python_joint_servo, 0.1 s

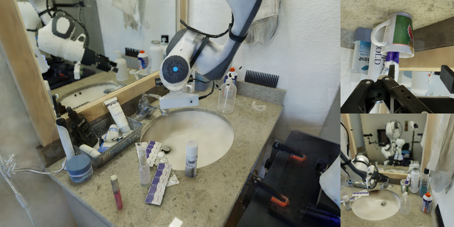R joints 30 27 -26 -124 -98 140 141, 637 -78 160, 55 -68 -48, 75 66 -8, 68. Camera 127 571 511, 54 -66 -52, -78 -63 -1
arm.servo_j([0.524, 0.469, -0.454, -2.166, -1.709, 2.441, 2.454])
arm.gripper.move(0.068)

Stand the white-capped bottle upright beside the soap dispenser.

arm.servo_j([0.570, 0.374, -0.409, -2.249, -1.546, 2.374, 2.384])
